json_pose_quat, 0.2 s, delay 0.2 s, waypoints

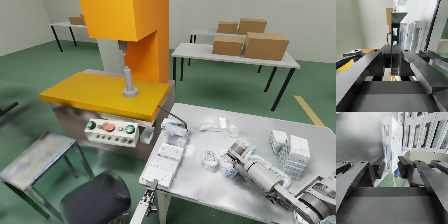R 421 -558 43, -39 -79 -47, -21 -42 88, 29. L 505 62 81, 95 -33 0, 0 0 -100, 2. Base. Camera 101 0 828, 79 0 -61, 0 -100 0
{"right": {"position": [0.421, -0.558, 0.043], "rotation": [0.501, 0.835, -0.194, -0.116], "gripper": 0.029}, "left": {"position": [0.505, 0.062, 0.081], "rotation": [0.410, -0.411, 0.576, -0.576], "gripper": 0.002}, "base": [0.000, 0.000, 0.000]}

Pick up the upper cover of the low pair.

{"right": {"position": [0.410, -0.579, 0.036], "rotation": [0.502, 0.835, -0.193, -0.118], "gripper": 0.030}, "left": {"position": [0.508, 0.064, 0.067], "rotation": [0.410, -0.403, 0.582, -0.576], "gripper": 0.000}}
